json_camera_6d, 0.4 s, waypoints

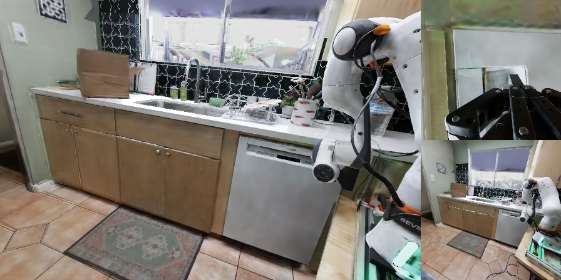R 644 152 938, 64 7 77, -25 96 12, 0. Camera 247, 10 -94 -34
{"arm": {"position": [0.644, 0.152, 0.938], "rotation": [0.729, 0.269, -0.629, -0.253, 0.960, 0.118], "gripper": 0.000}}

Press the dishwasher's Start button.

{"arm": {"position": [0.650, 0.153, 0.952], "rotation": [0.720, 0.300, -0.625, -0.272, 0.952, 0.144], "gripper": 0.000}}
